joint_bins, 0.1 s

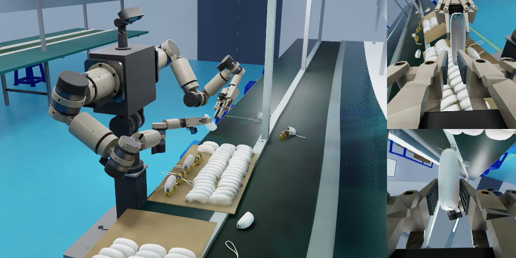R joints 155 -80 -12 94 -31 -21 80, 370 77 228, 36 92 -19, -90 29 -32, 26. L joints -125 -105 90 -101 -58 117 72, 404 146 235, -10 -87 -48, -90 29 -32, 13. Camera 948 -1674 861, -32 88 -34, 94 34 0

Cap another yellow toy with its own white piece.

127 126 132 124 131 127 134 0 128 128 128 128 128 128 128 48
